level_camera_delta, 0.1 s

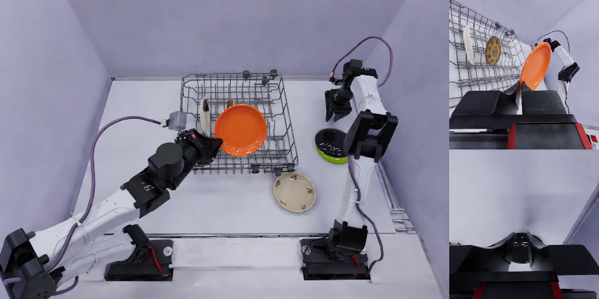R 448 820 631, -1 98 22, 100 1 0, 30. L -17 598 377, 50 14 85, 68 -67 -29, 5. Camera 858, 1 86 50, 100 -1 0

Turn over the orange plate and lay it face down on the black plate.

R502507508505499498499 L500500500500500500495
